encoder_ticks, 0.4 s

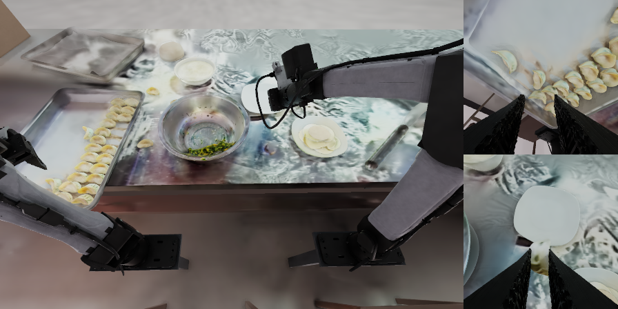R joints 22 105 70 -15 4 4, 446 -109 90, 61 18 -77, 28 -96 0, 24. L joints 57 106 84 -68 1 14, 185 565 92, 0 -2 -100, 67 -74 1, 47. Camera -59 51 541, 54 -2 -84, -2 -100 1
2302,3248,2839,1880,2088,2098,24,2697,3257,3005,1269,2054,2210,47

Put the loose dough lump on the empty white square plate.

2268,3406,3070,1802,1969,1946,23,2693,3290,3010,1303,2047,2193,38
